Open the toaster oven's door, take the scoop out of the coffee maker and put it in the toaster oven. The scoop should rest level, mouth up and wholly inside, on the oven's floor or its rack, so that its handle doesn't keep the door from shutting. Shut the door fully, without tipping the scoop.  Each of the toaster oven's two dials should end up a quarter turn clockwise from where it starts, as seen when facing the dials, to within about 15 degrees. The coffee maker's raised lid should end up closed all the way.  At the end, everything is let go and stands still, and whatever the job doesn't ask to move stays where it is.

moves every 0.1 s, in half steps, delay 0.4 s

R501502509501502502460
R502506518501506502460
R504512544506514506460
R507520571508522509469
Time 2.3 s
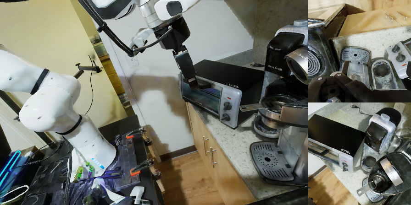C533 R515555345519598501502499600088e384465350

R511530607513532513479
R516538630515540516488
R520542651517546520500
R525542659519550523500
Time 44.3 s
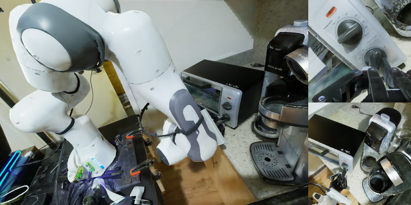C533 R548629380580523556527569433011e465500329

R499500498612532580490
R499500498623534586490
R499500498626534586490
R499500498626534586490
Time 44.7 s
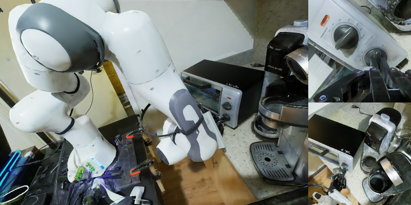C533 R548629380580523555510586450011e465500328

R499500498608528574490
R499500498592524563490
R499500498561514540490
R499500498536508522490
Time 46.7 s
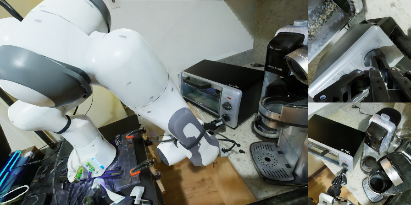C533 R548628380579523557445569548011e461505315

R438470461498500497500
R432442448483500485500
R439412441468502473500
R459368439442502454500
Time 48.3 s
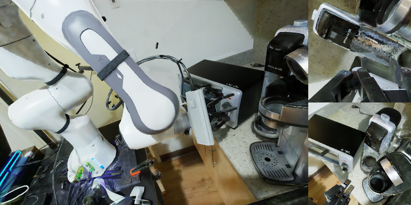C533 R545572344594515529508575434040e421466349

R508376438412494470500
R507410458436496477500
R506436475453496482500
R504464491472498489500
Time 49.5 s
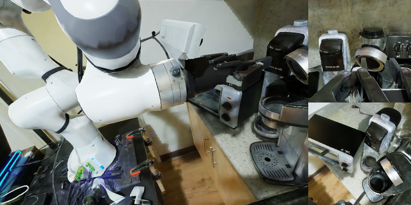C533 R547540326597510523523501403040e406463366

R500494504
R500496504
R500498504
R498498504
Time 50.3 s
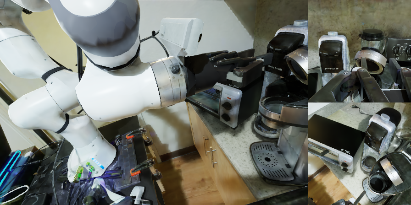C533 R548538326597509523523500403040e406463366

R498506501
R500506500
hold
hold
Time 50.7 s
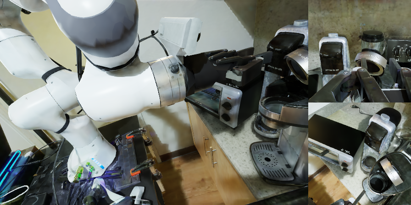C533 R547538326597508523523500403040e405463366

hold
R513500501
R521496503
R549486509
R574476512
R612466519
R638462524
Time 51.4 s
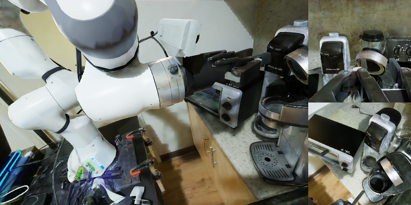C533 R547538327597507523523500403040e406463365

R654474519
R660490510
R648516494
R633534482
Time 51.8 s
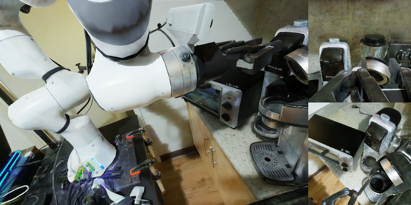C533 R557533330597507524524499403040e409463362

R589552479
R549560483
R504564491499504506500
R472560501498504508500
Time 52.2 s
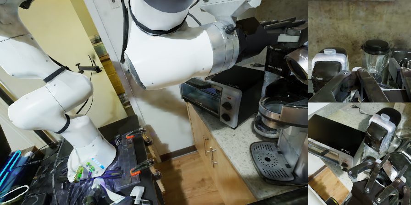C533 R575532333597507524524499403040e419465353

R448558504495502515500
R429570507493502523500
R425574505492502529500
R427572504490502530500
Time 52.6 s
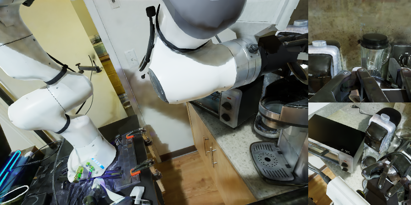C533 R578543332597509524524500403040e426467345

R438574504492500524500
R448576507495500518500
R461570506498498511500
R473564503497500507500
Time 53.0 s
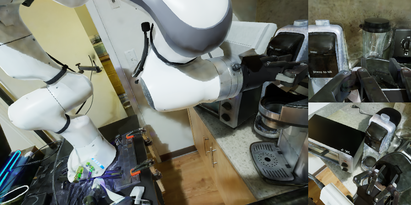C533 R569556332595521522522500403040e425466346

R489550498
R498538494
R503522493
R505510492
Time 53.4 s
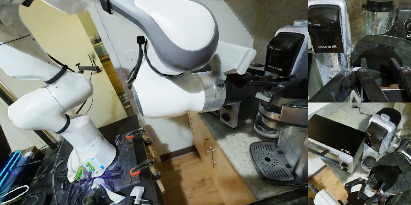C533 R563565334594527522523500403040e425466346

R503510493
R503510493
R503510493
R503510493
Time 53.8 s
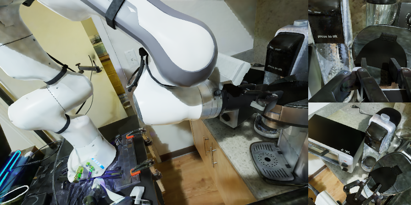C533 R563569334594527522523500403040e427467345

R497498492
R493488493
R476466489
R460442490
R422432485
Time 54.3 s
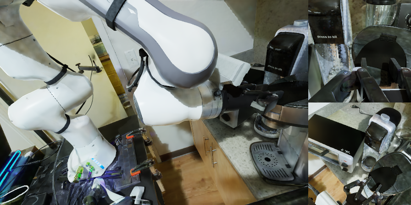C533 R563569334594527522523500403040e427467345

R389424485
R370428485
R361434486e370484613
R384446496e389490594
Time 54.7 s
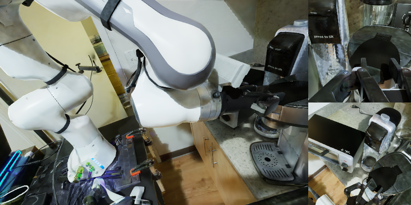C533 R559566330594527521522499402040e422465349

R409454506
R442462517504496500500
R466468521504494500500
R480474520506494501500
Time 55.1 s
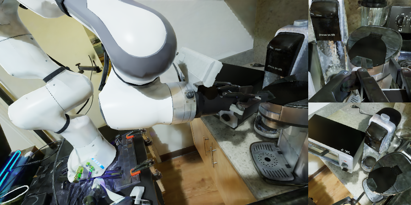C533 R543561325594528519521498402040e412463358

R486476519506494501500
R489478516506496501500
R488478515506496501500
R490480514
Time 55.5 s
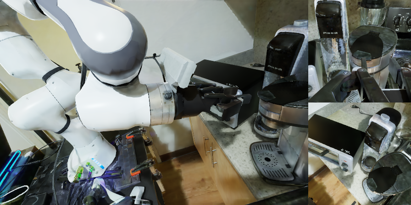C533 R539559325594527519521497402040e406463362

R491484508
R494492506
R498498501
hold
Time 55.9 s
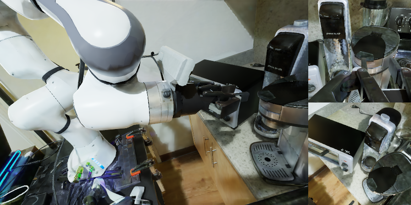C533 R538557327594527522523499403040e404463364

R503504498
R503504498
R503504498
R503504498
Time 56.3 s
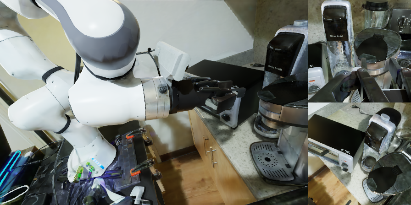C533 R537556328594527522523500403040e403463365

R503504498
R503504498
R503504498
R503504498
R503502498
R503500498
R505498497
R505498497
R505498497
R503498498
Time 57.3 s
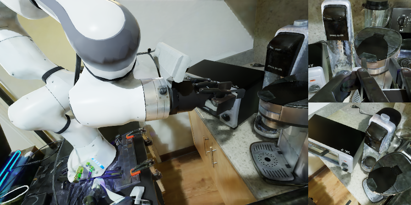C533 R537557328594527522523500403040e403463365

R502498496
hold
hold
hold
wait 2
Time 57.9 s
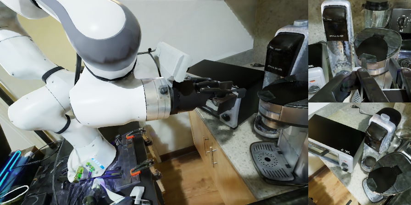C533 R537556327594527522523500403040e403463365

hold
hold
hold
hold
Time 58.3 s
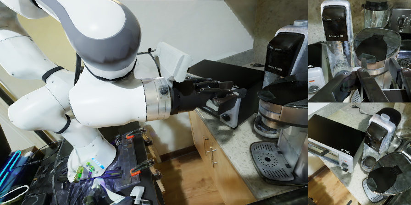C533 R537556327594527522523500403040e403463365

done
